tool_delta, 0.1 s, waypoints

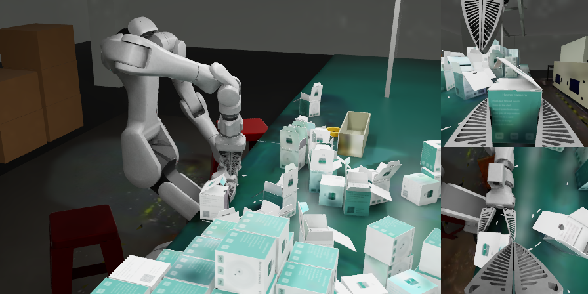R 39 689 1633, 3 95 31, 99 1 -13, 0. L -16 801 1658, -22 7 -97, -98 0 22, 97. Camera 861, 0 34 94, 100 0 0

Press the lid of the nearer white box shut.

R506475480499500500501 L499500500500500500497
